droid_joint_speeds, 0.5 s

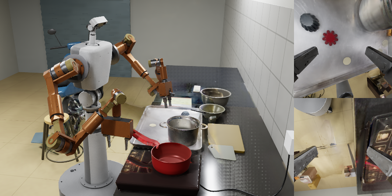R joints 126 -52 -87 -114 64 134 -49, 343 -464 96, 0 -2 -100, 100 2 0, 84. L joints 28 99 -53 -98 -34 115 -76, 454 70 138, 23 -22 -95, -2 -97 22, 84. Camera 940 -1679 848, -32 88 -34, 94 34 0

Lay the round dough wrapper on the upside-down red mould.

[0.00, 0.00, 0.00, 0.00, 0.00, 0.00, 0.00, 0.00, -0.24, -0.06, 0.74, 0.28, -0.72, -0.31, -0.57, 0.00]
